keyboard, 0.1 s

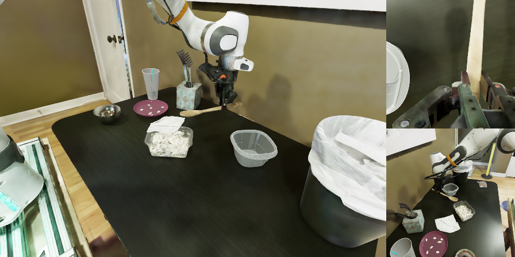R 147 370 729, 1 100 1, -43 -1 90, 19. Camera 519, 3 56 83, 100 -5 0

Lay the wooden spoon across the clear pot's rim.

> d8 r1 s8 e1 x19
